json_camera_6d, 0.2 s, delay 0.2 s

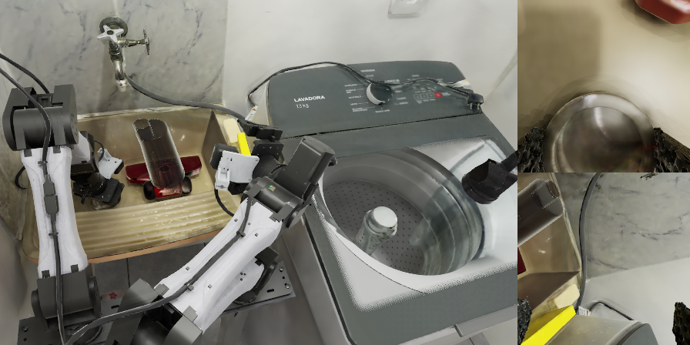R -44 -56 717, -57 -54 61, 33 -84 -43, 93. L -435 69 1038, -8 38 92, 96 28 -4, 69. Camera 1253, 14 -63 -77
{"right": {"position": [-0.044, -0.056, 0.717], "rotation": [-0.751, 0.045, -0.659, 0.331, -0.838, -0.434], "gripper": 0.093}, "left": {"position": [-0.435, 0.069, 1.038], "rotation": [0.271, -0.881, 0.389, 0.960, 0.279, -0.038], "gripper": 0.069}}

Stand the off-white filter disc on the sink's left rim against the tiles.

{"right": {"position": [-0.044, -0.056, 0.717], "rotation": [-0.750, 0.044, -0.660, 0.332, -0.838, -0.433], "gripper": 0.093}, "left": {"position": [-0.444, 0.028, 0.943], "rotation": [0.413, -0.695, 0.588, 0.857, 0.516, 0.008], "gripper": 0.065}}
